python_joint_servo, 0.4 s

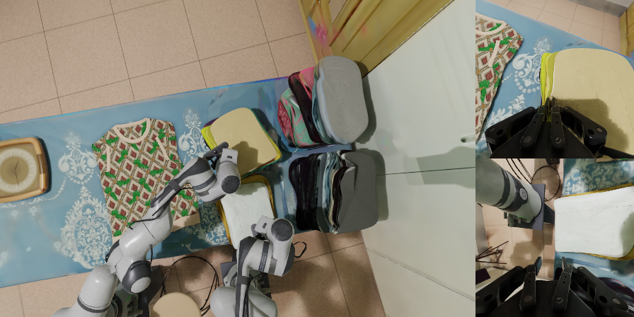R joints -23 -38 -9 -163 -16 113 -119, 203 -481 224, -24 -2 -97, 97 10 -24, 50. L joints -36 72 -40 -42 65 111 -94, 603 -304 130, 44 6 -90, 37 -92 12, 9. Camera 448 -352 1437, 10 -2 -100, -16 -99 0
right.servo_j([-0.409, -0.667, -0.160, -2.848, -0.279, 1.966, -2.074])
right.gripper.move(0.050)
left.servo_j([-0.623, 1.249, -0.698, -0.725, 1.135, 1.934, -1.646])
left.gripper.move(0.009)

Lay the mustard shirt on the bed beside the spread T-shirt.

left.servo_j([-0.646, 1.227, -0.711, -0.659, 1.115, 1.872, -1.599])
left.gripper.move(0.000)
